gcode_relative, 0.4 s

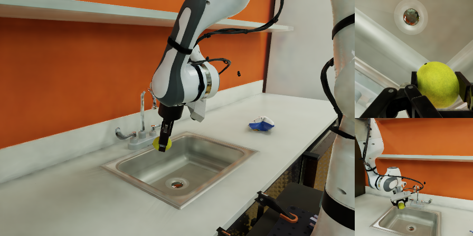R 551 -88 193, 30 -7 -95, -55 80 -23, 54. Camera -19 498 526, 63 -72 -29, -75 -66 0

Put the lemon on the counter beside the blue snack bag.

G91 G1 X-3.8 Y-131.7 Z-0.1 A0.2 B-0.1 C-10.2 S43.0
